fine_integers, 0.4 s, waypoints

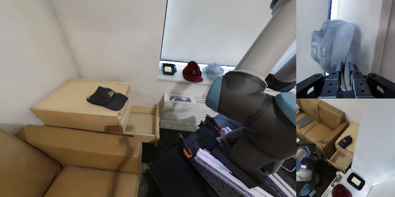R 373 -580 88, 69 -68 -24, -27 6 -96, 11. Camera 73 411 500, 62 -45 -64, -55 -83 5
37349,-57951,8832,-9935,19614,-16387,1135

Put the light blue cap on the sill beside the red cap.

37455,-57782,8719,-9917,19618,-16369,2523
